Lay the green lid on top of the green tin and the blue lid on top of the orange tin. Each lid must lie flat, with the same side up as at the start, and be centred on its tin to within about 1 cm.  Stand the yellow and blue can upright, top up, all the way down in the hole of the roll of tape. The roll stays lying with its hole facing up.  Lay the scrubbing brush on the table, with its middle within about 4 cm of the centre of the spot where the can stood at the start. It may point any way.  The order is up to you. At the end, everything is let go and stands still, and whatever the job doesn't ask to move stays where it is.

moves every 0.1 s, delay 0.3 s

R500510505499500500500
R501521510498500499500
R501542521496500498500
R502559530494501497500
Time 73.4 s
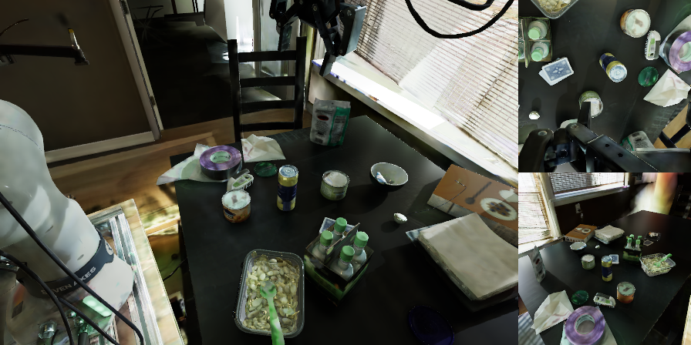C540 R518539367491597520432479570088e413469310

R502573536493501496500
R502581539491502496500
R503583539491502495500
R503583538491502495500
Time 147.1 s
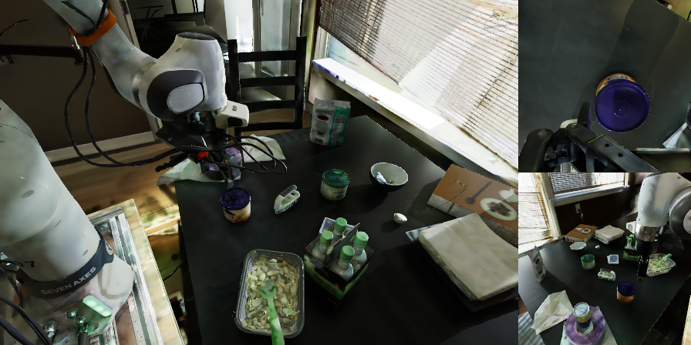C540 R472618382500600500425500566088e418469323

R501502501
R501502501
R501502501
R501502501
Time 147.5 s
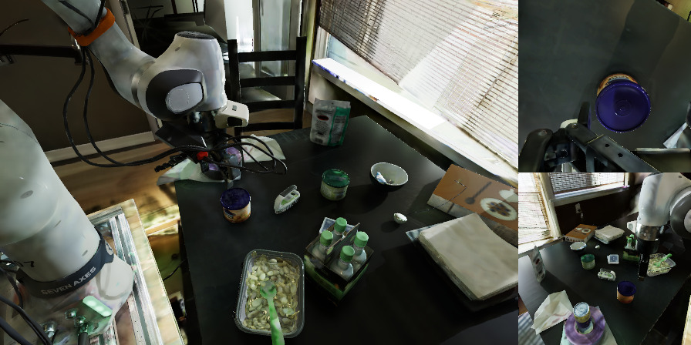C540 R472618381500600500425500566088e418469322

R501502501
R501502501
R501502501
R501501502
R501501502
R502500502
R502499503
R502499502
R502500502
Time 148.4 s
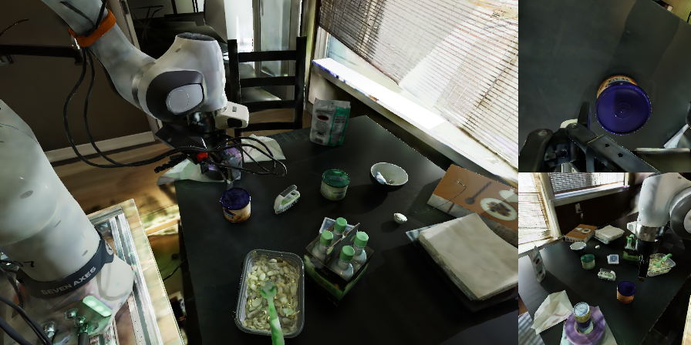C540 R472618381499600499425500566088e418469322

hold
hold
hold
hold
hold
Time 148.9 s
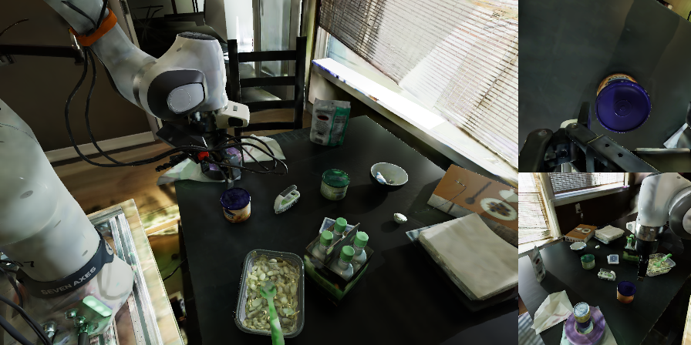C540 R472618382499600499425500566088e418469323

hold
hold
hold
hold
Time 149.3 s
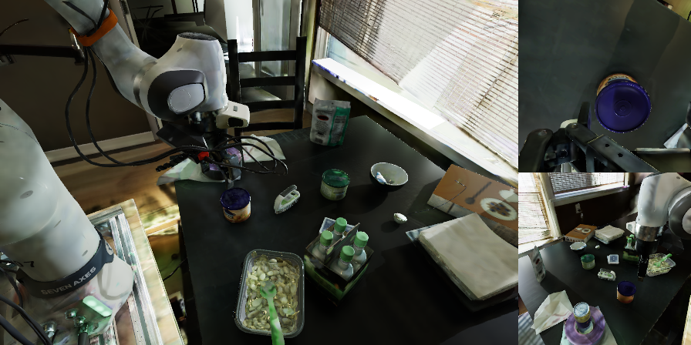C540 R472618382499600500425500566088e419469323

hold
hold
hold
hold
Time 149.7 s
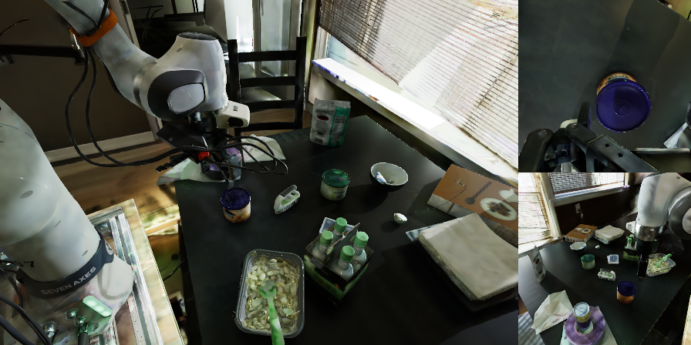C540 R472618382500600500425500566088e419469323

hold
hold
hold
hold
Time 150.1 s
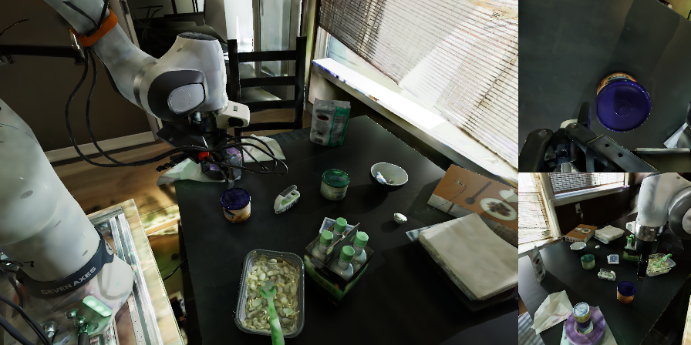C540 R472618382500600500425500566088e419469323

done
